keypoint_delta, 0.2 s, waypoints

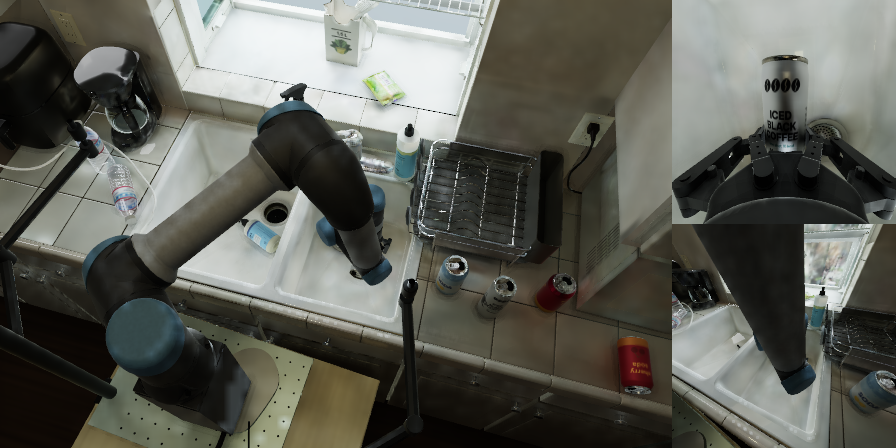R 91 1338 687, 2 100 -2, -94 3 35, 53. Camera 1210, 0 86 50, 100 0 0

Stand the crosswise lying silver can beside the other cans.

R498464505497500503505500500
